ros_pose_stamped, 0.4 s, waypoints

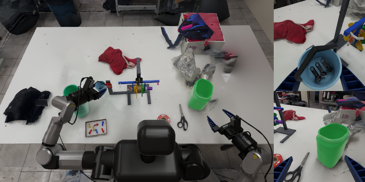R 244 -418 245, 90 35 -28, 37 -93 2, 102. L 449 278 236, 67 -57 -47, -61 -79 7, 64. Camera -125 43 1157, 51 0 -86, -1 -100 -1
right_pose: {position: {x: 0.2441, y: -0.4182, z: 0.2448}, orientation: {x: -0.785, y: -0.157, z: -0.591, w: 0.103}}
right_gripper: {position: 0.1022}
left_pose: {position: {x: 0.4490, y: 0.2784, z: 0.2362}, orientation: {x: 0.818, y: -0.262, z: 0.475, w: 0.194}}
left_gripper: {position: 0.0641}

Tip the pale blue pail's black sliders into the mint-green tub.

left_pose: {position: {x: 0.4547, y: 0.3586, z: 0.2518}, orientation: {x: 0.772, y: -0.242, z: 0.539, w: 0.232}}
left_gripper: {position: 0.0496}
